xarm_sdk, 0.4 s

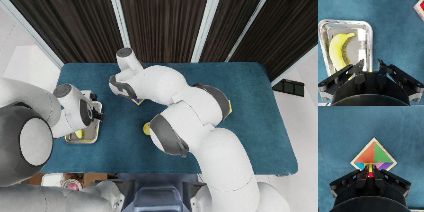R 586 160 28, 0 0 -100, -99 -12 0, 10. L 378 357 51, 1 -1 -100, 7 -100 1, 44. Camera 104 -11 869, 41 2 -91, 4 -100 -1
right.set_servo_cartesian([585.8, 160.4, 27.5, 179.8, -0.2, -83.0])
right.set_gripper_position(105)
left.set_servo_cartesian([377.7, 356.5, 51.3, 179.5, -0.4, 3.9])
left.set_gripper_position(438)

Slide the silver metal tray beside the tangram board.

right.set_servo_cartesian([585.8, 160.5, 23.5, 179.9, -0.1, -83.0])
right.set_gripper_position(106)
left.set_servo_cartesian([380.4, 361.4, 25.2, 180.1, -0.1, 2.9])
left.set_gripper_position(384)
